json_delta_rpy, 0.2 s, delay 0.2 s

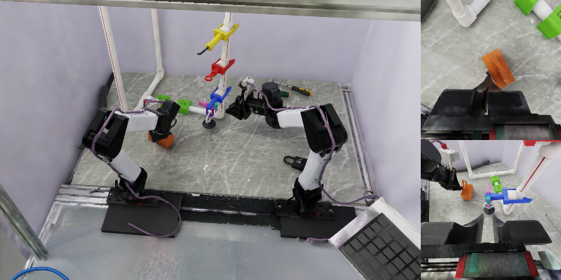R 326 -17 184, 40 90 -19, 91 -40 1, 23. L 265 271 65, 60 39 -70, 53 -85 -1, 0. Camera -740 -45 1165, 67 7 -74, 9 -100 -1

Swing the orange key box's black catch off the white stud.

{"right": {"grip": 0.25}, "left": {"position": {"x": 2.7, "y": 3.7, "z": 0.0}, "rotation": {"roll": 0.1, "pitch": 0.0, "yaw": 0.2}}}
